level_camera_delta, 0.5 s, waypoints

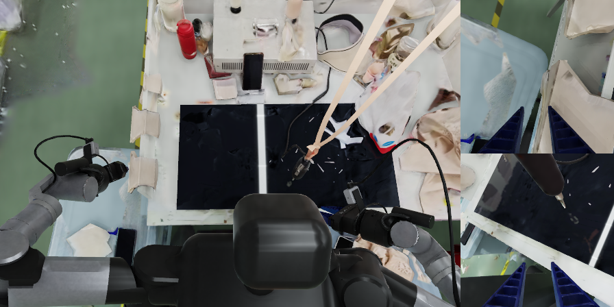R 282 1087 146, -65 65 40, 76 49 44, 32. L -366 1105 281, 16 89 43, 91 -30 28, 31. Camera 1224, 0 96 29, 100 0 0

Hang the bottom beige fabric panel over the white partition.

R500500500500500500501 L499437503500504511501
